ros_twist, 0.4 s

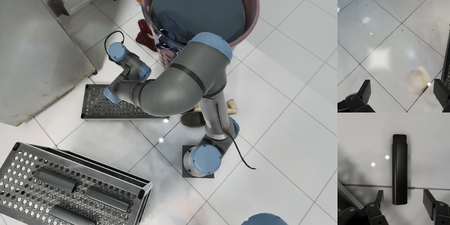R 377 -749 92, 0 -29 -96, -58 -78 23, 58. L 373 297 488, 48 1 -88, 0 -100 -1, 88. Camera 149 -203 999, 1 -30 -95, -100 -3 0

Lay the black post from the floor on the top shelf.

right_twist: {linear: {x: 0.015, y: -0.046, z: -0.137}, angular: {x: 0.11, y: -0.08, z: 0.00}}
right_gripper: {position: 0.058}
left_twist: {linear: {x: 0.000, y: 0.000, z: 0.000}, angular: {x: 0.00, y: 0.00, z: 0.00}}
left_gripper: {position: 0.088}
